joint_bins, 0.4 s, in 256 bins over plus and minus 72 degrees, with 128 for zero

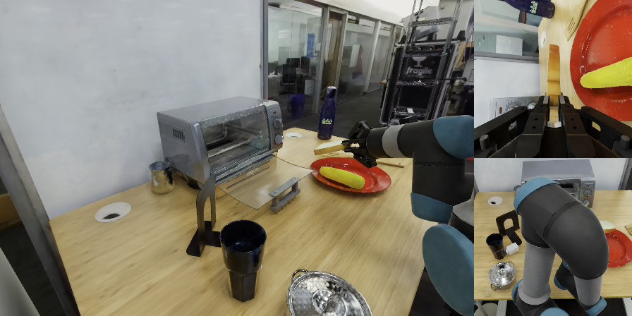R joints -230 -79 158 -233 -68 71, 436 -167 153, 82 -40 -40, -42 4 -91, 10. Camera 165 494 401, 70 -59 -41, -65 -76 -2

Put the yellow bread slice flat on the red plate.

102 139 123 128 147 116 0
